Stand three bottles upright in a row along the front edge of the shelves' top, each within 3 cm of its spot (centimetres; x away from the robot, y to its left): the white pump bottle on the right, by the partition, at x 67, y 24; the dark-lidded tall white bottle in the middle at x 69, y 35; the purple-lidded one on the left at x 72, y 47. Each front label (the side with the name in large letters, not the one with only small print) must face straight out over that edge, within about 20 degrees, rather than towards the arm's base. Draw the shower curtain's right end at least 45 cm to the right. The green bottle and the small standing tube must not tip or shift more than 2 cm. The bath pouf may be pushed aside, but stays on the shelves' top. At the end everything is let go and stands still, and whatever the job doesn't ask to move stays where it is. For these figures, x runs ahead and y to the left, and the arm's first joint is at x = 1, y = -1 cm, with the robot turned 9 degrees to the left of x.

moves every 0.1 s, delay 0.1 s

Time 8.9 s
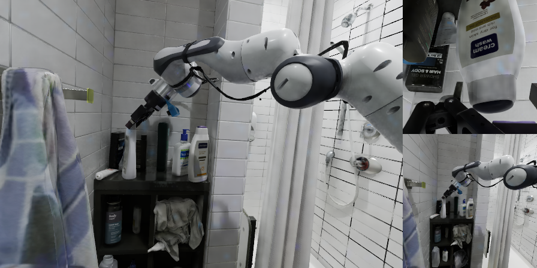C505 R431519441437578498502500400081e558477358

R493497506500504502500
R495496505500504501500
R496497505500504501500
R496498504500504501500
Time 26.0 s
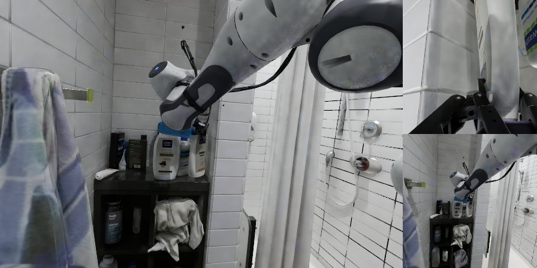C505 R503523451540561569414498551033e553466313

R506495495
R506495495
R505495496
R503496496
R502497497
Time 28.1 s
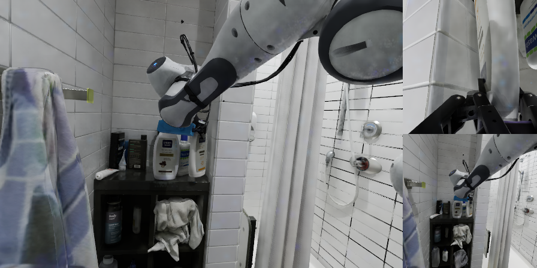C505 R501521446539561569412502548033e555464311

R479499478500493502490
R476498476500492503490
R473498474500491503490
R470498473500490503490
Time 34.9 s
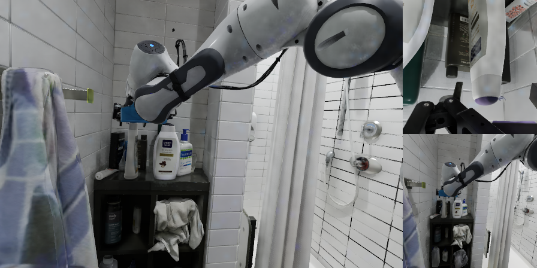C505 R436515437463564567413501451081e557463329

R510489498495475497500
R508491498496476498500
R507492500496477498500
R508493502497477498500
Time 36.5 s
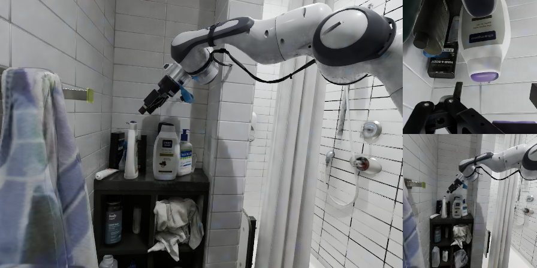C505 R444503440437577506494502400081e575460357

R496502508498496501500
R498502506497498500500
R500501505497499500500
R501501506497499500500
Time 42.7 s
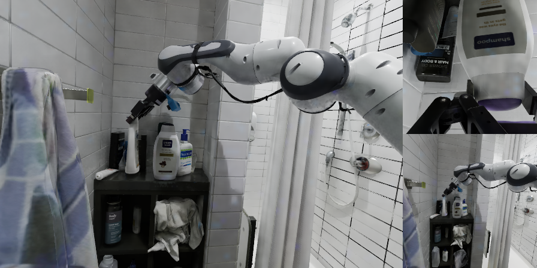C505 R431513443436577501498500400057e564477365

hold
R500501500500505501490
R501500499500511501490
R503500499500521501490
R507501497501528500490
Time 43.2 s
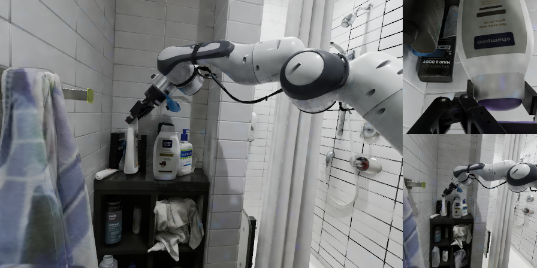C505 R430513444436576504492499400057e564476364

R512500495501532499490
R516498493501533498490
R520498494501532499490
R522498496501532499490
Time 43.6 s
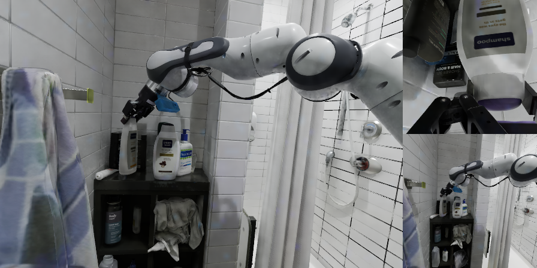C505 R429513443440577523463499407057e563471357

R522499498501531500490
R522499499501530500490
R520499499501530501490
R519499499501530501490
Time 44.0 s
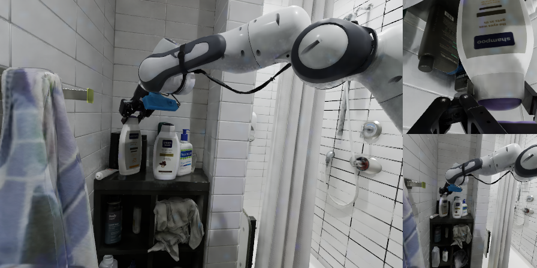C505 R432513442453577543433500426057e560467348

R519500500501531501490
R520500500500532500490
R519501503500532500490
R515501506500532500490
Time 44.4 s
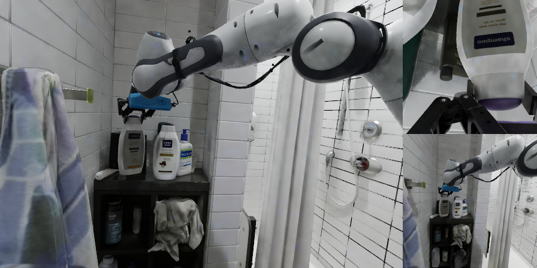C505 R435513441467577554415500448057e558467342

R509501510501529500490
R504501513502527499490
R500505513502521499490
R498508514503516499490
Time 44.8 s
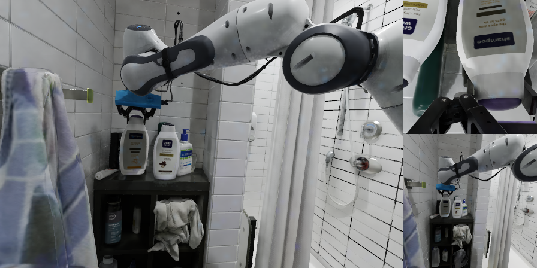C505 R439513441484578560403499475057e553471340

R498511512503510500490
R499513511502506500490
R502510510501503499490
R504505509
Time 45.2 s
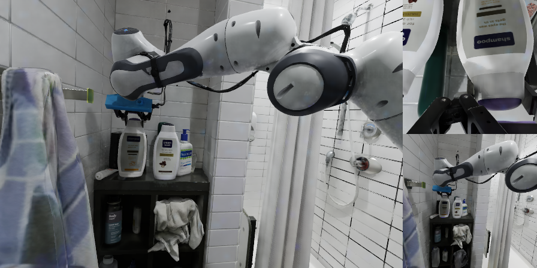C505 R437516442490577563401499486057e548478342

R505501508
R505500508
R505501508
R505502508
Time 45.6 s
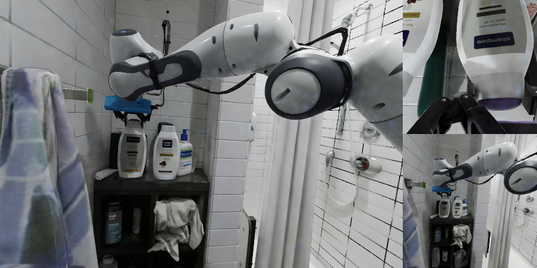C505 R437516442491577563401500487057e548480342

R504502507
R503502505
R501501502
hold
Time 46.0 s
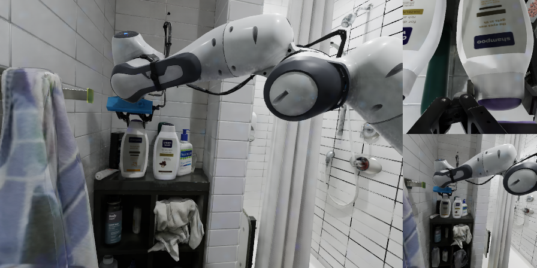C505 R438517444492577563401500488057e548480343

R499500498
R500500498
hold
hold
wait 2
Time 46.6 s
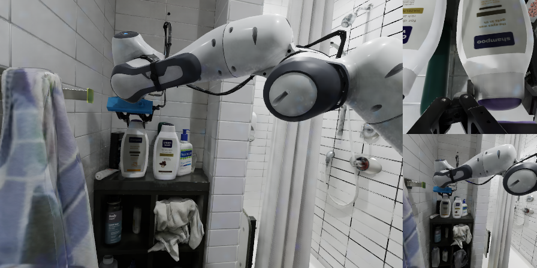C505 R438517444492577564401500487057e548480343

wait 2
R500502499
R500504499
R501506499
R501507500
R501506500
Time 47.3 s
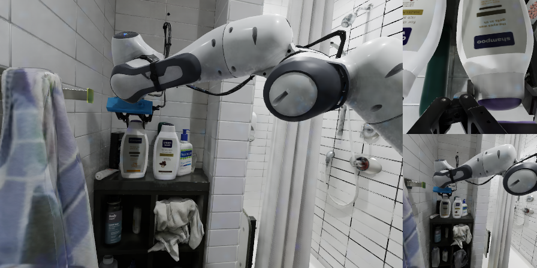C505 R438517444492577563401501487057e548480343

R500503500
R500501500501500501525
R500501500501500501525
R500501500501500501525
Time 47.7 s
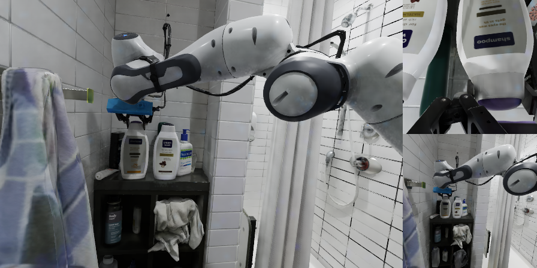C505 R438518444492577563401501487060e548480343

R500501499500500501518
R502496494500501501509
R503489490
R505481483
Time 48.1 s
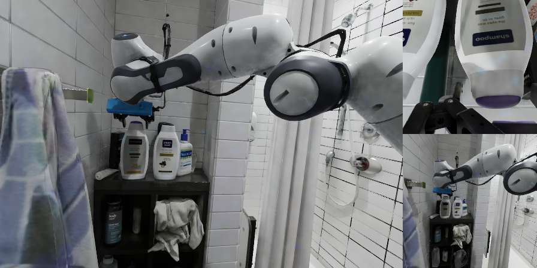C505 R438517444492577564401501486082e548479342

R507475479
R514476481498503500500
R520478485497504500500
R532483496495505499474
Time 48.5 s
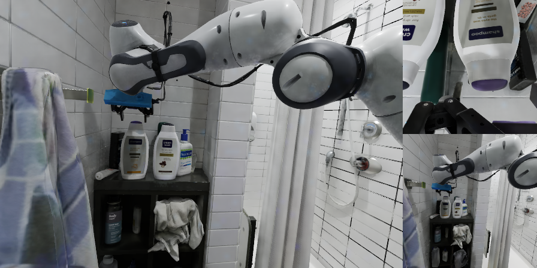C505 R438510439490576564401500485082e550475339

R541487504493507498474
R549493512490508498477
R551496517489508498487
R550501520487508499500
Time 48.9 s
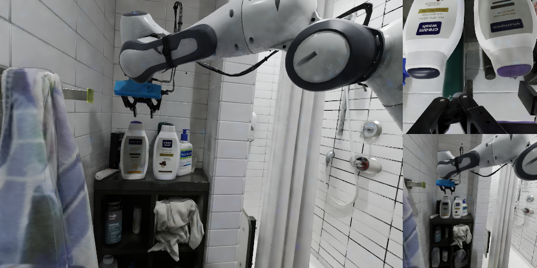C505 R448505441494579561400500491057e554468339

R547505519486507499500
R544508518485506500500
R541509518485505500500
R541510518485505500500
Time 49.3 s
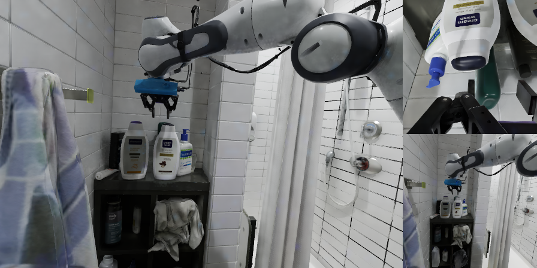C505 R463505449500585553400501499055e559465342

R541511519485506501500
R540511519486506501500
R538511519486505502500
R530509514488504502500
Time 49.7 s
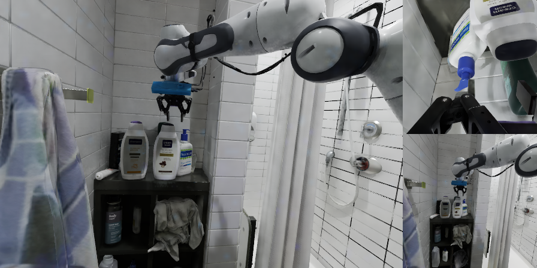C505 R476508457504590544400501507055e563464347

R523507509489503502500
R511504502492501501500
R503502497494500501500
R497500495495499501500
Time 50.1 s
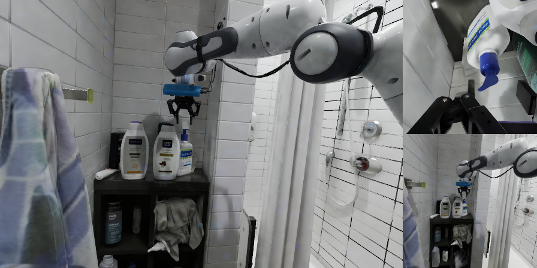C505 R484511461505593537401501511055e565464351

R496499495496499501500
R497499496496499501500
R498499497496499501500
R498499499497499501500
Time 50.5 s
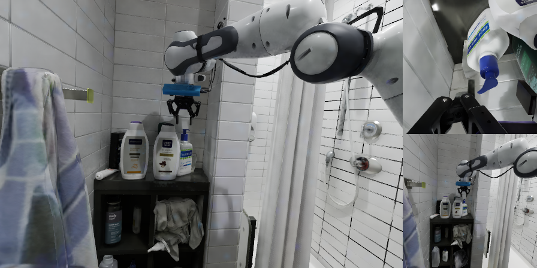C505 R484511460505593536401501510055e565464351

R498499501
R498501502
R498502502
R498503502
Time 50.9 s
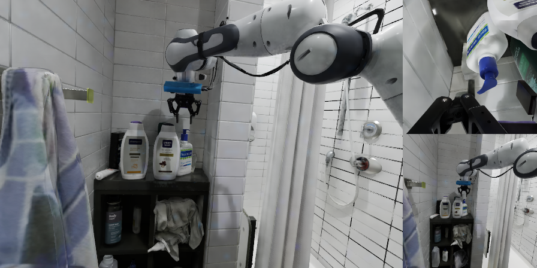C505 R484510459504594534400500510055e565464351

R498503502
R499501501
hold
hold
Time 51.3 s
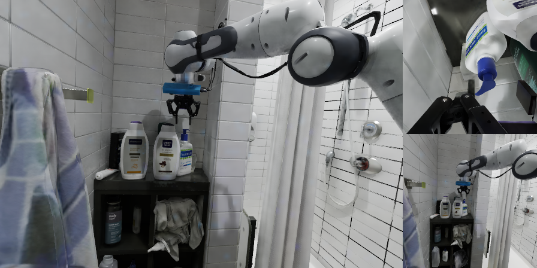C505 R483511460504594534400501509055e565465352

hold
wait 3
R502508503
R503517506
R503530511
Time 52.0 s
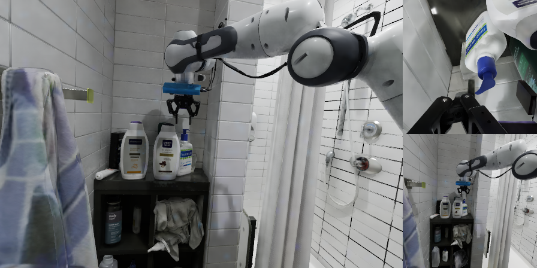C505 R484511460504594534400501510055e564466352

R502540515
R500540516
R499537514
R498529511
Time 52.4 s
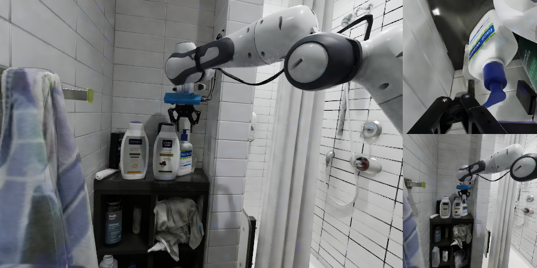C505 R485522465506594533401503511055e564467354

R497522508
R496513504
R496507502
R496504500
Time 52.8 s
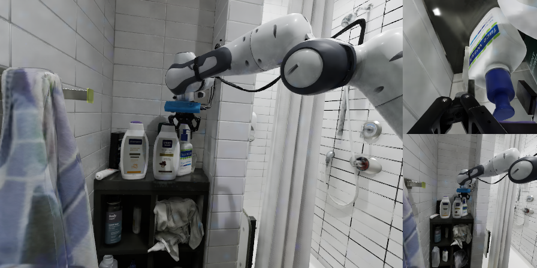C505 R485527466506594533401503511055e563469355

R496502500
R498502500
R500501499
R501500498500500501460
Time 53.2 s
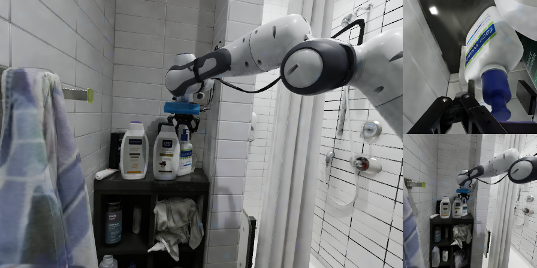C505 R484528467504594534401501510055e563469355

R501499498499500501460
R502498497499500501460
R501498498499500500460
R501499498500500500468
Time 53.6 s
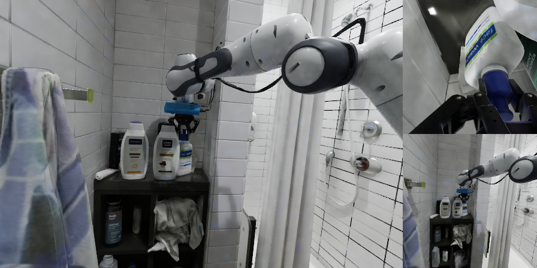C505 R485528467503594534401500510031e564468355

R500499499500500500469
R500499499500500500469
R500499500500500500469
hold
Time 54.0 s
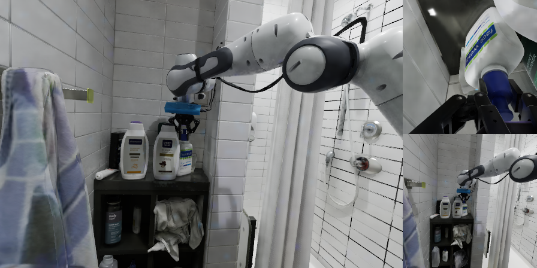C505 R485528466503594534400500510031e564468355

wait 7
R500495500
R500491500
R500486500
R500481500
R500481500
R500483500
R501488501
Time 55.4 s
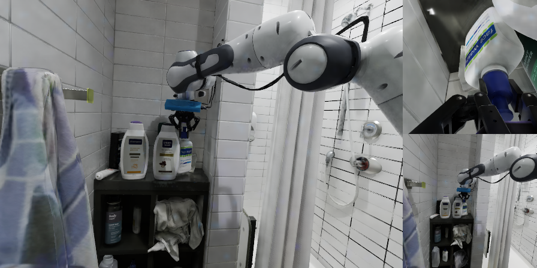C505 R484525466503594534400499510031e564467354

R501492502
R501494502
R501495502
R500495502
R500495502
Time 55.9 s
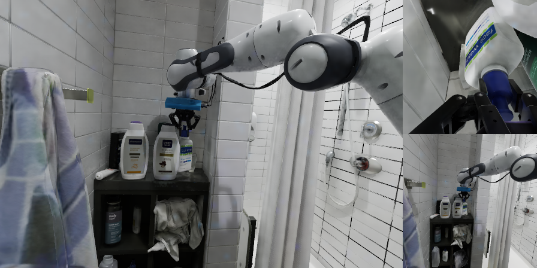C505 R485524466503594534400499510031e564467354

R500495502
R499497503
R499500503
R498502503
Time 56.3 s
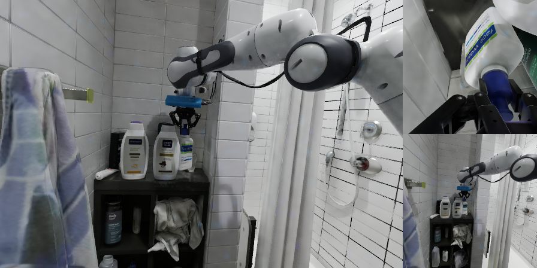C505 R485522466503594533400500510031e565467355

R498503502
R499503502
hold
hold
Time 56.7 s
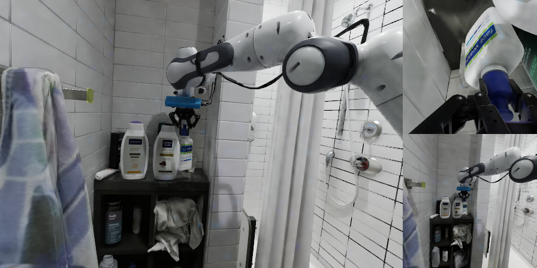C505 R484523466503594533400500510031e564468355

hold
hold
hold
hold
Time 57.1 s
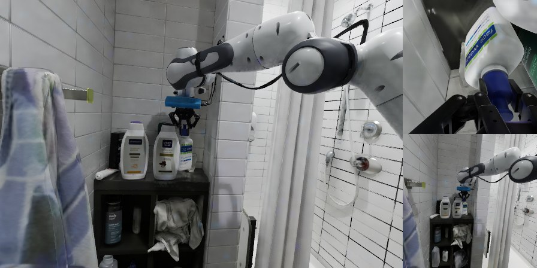C505 R484522467503594534400500510031e564468355

hold
R505497497500503500490
R510495495500506500490
R515492493500509500490
R520489491500512499490
R523488490500515499490
R525488489501517499490
